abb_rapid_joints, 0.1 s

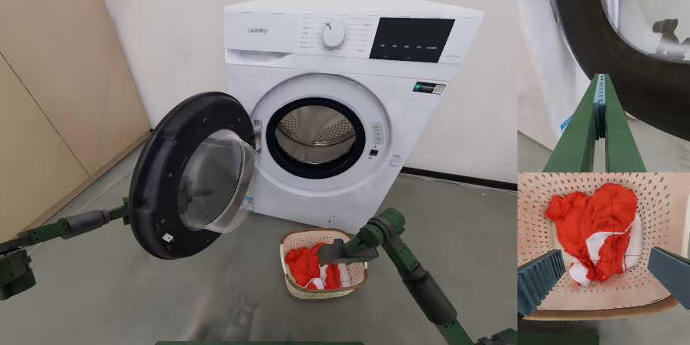R joints 120 -71 -118 -105 26 108 29, 485 -258 180, 25 1 -97, 7 -100 0, 86. L joints -131 -63 162 -46 13 -68 -53, 690 190 314, 12 -99 0, -99 -12 0, 0. Torso joints 155. Base. Camera 139 -2 893, 75 1 -66, 0 -100 0
T_ROB_R: MoveAbsJ [120.2,-71.3,-118.2,-104.5,25.8,108.3,29.3], vmax, fine, tool0;
T_ROB_R: g_MoveTo 86.0;
T_ROB_L: MoveAbsJ [-131.0,-62.8,161.6,-46.1,12.5,-67.6,-53.0], vmax, fine, tool0;
T_ROB_L: g_MoveTo 0.0;
Set_torso [155.0];
Set_base [0.0,0.0,0.0];

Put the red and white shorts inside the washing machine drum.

T_ROB_R: MoveAbsJ [118.9,-71.1,-119.5,-97.6,25.9,102.2,27.5], vmax, fine, tool0;
T_ROB_L: g_MoveTo 0.5;
